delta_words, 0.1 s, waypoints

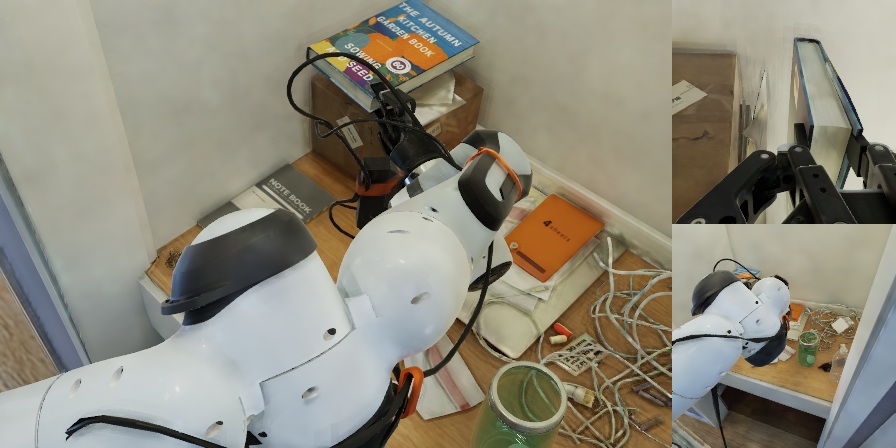R 64 680 883, -39 -12 91, 3 -99 -12, 32. Camera 915, 0 74 68, 100 0 0

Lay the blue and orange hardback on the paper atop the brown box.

R left 1 up 1 near 1 tipaway 0 close 31
